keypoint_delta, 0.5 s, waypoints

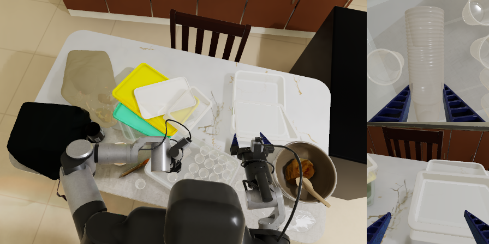R 286 1046 376, -4 28 96, 100 -3 5, 103. L -25 1185 292, 17 97 16, 68 0 -74, 42. Camera 1218, 2 92 38, 100 -2 0

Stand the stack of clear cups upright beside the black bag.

L433424489526487525549487517
